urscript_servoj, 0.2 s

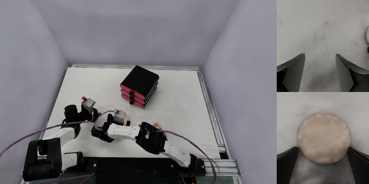R joints 73 142 110 -66 58 98, 254 90 19, 79 -30 -53, -36 -93 0, 88. L joints 6 75 18 26 36 18, 314 251 74, 76 -50 -41, -54 -84 1, 58. Camera -99 0 938, 55 -2 -84, 0 -100 3
servoj([1.2763, 2.4829, 1.9235, -1.1433, 1.0200, 1.7029]) # right
rq_move(2) # right
servoj([0.1041, 1.3134, 0.3109, 0.4549, 0.6219, 0.3125]) # left
rq_move(88) # left

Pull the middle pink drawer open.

servoj([1.2817, 2.4939, 1.9168, -1.1384, 1.0435, 1.7020]) # right
rq_move(1) # right
rq_move(85) # left
